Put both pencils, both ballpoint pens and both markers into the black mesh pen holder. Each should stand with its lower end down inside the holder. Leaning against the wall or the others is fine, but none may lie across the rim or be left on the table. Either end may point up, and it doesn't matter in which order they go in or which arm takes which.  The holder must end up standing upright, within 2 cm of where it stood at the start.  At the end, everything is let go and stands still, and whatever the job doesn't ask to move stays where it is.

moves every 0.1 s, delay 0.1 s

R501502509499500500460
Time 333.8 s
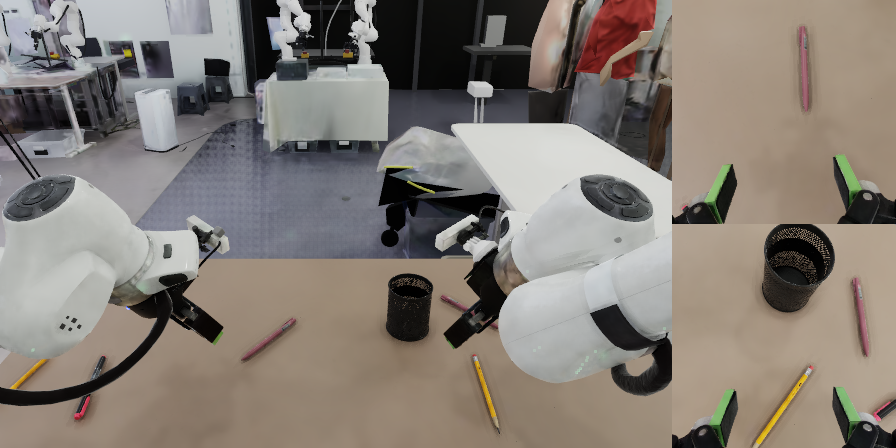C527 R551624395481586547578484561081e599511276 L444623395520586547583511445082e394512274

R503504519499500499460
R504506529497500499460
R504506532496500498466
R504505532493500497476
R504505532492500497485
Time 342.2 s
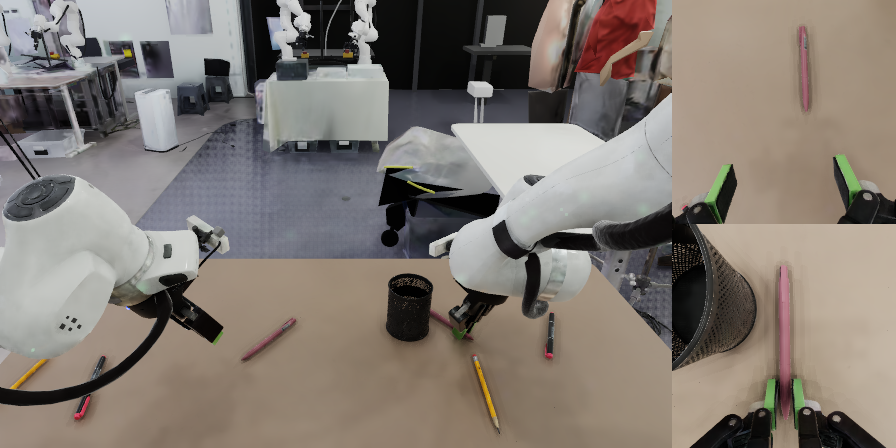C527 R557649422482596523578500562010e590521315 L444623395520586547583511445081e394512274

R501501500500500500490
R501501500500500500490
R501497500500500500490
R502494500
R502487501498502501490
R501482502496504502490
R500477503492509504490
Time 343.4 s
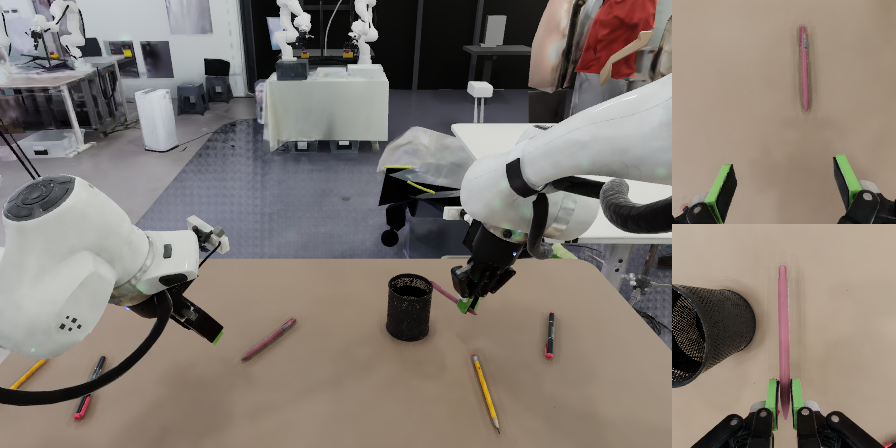C527 R558634423476597505590520538009e592520314 L444623395520586547583511445081e394512274

R494473504487514506490
R493473504487514506490
R491473504487513507490
R491472504487513507490
R490473504487513506490
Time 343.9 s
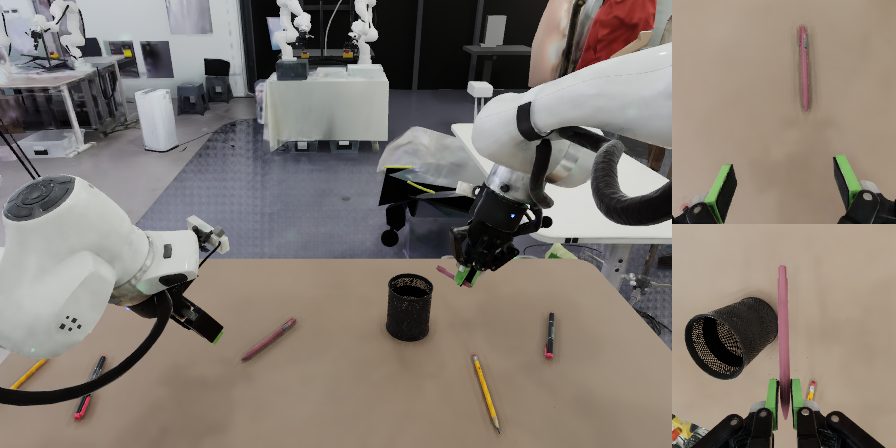C527 R555621425465593490593536507009e593522318 L444623395520586547583511445081e394512274

R489473505487513506490
R488474505487513506490
R488474504487513507490
R487474504488513507490
R487475504488513506490
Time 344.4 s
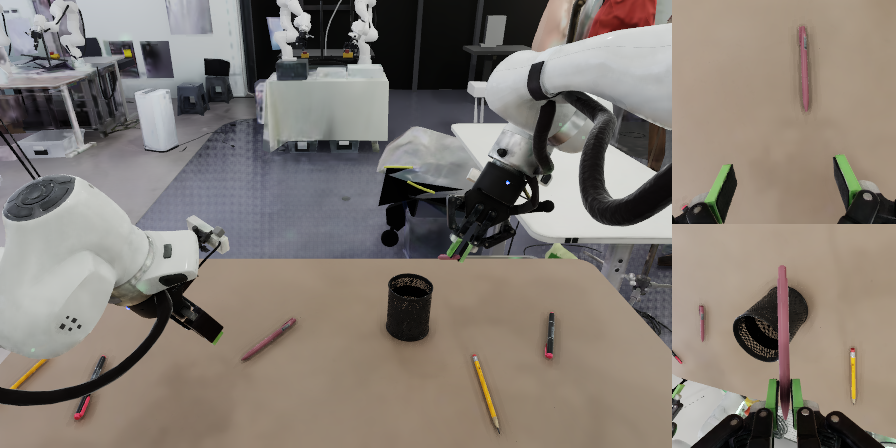C527 R550609426451585479586543474009e594526324 L444623395520586547583511445081e395512275

R487478504487513506490 L505502506499500501460
R487480504487513506490 L511504512498500501460
R488483504487514507490 L517506519496500502460
R488483503488514506490 L519507521494500503465
R488485503488513506490 L519506521491500505474
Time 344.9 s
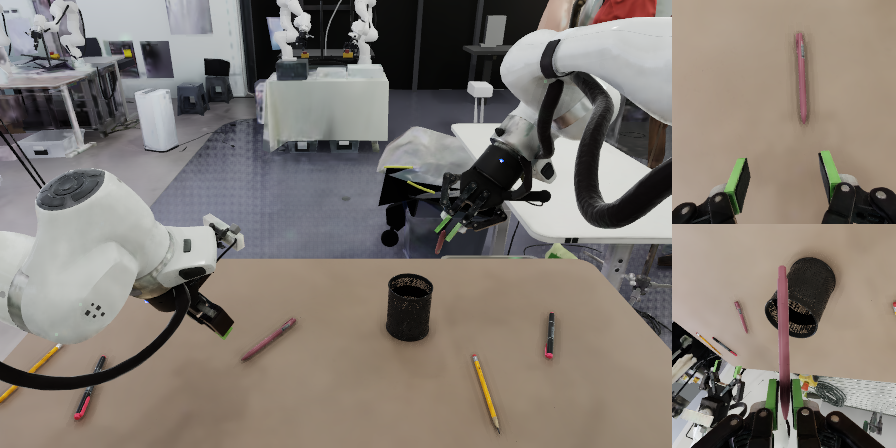C527 R544600428437573474571542443009e596529328 L449625400518588544582510444056e398512282

R487486503488513506490 L519506521490500507483
R488488503487513507490 L518506522487500508492
R489489503487514507490 L518507522486499508500
R489490502487514507490 L519507522484500509500
R489491502488514506490 L520507521484500509500
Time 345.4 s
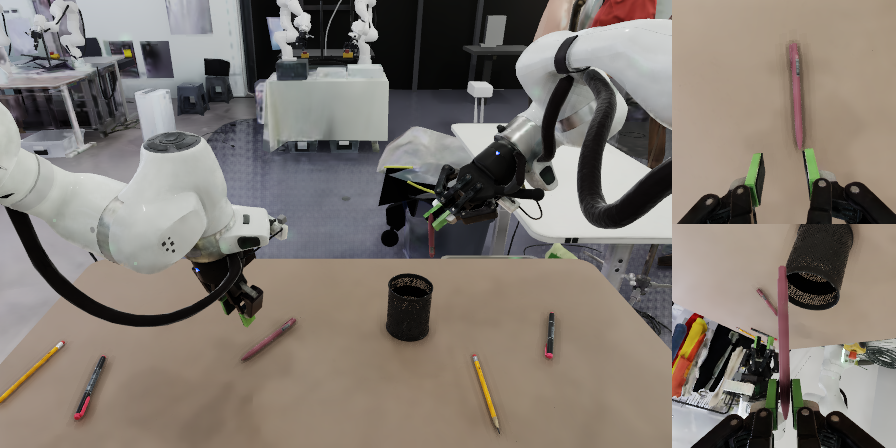C527 R539595429424561475552532421009e597530329 L457629409509596526581508442035e404515297

R489493501488513506490 L520507520484500510500
R490494502488513506490 L518507521484500509500
R491496502488514507490 L517508519484500509500
R491496502488514507490 L516507519484500509500
R494496499494508504490 L510503511491500506500
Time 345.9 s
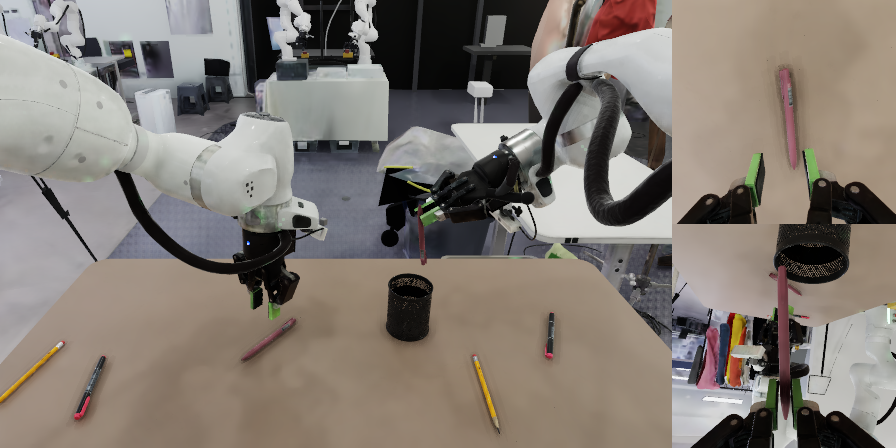C527 R535593431412545484524513404009e598528327 L467635419491599494580503440035e416530323

R494497501494508503490 L508502509492500505500
R494497502490511504490 L506502507491500505500
R495499500493508504490 L506503508492500505500
R496499500493508504490 L508506509494500504500
R496497502492510505490 L504502505495500504500
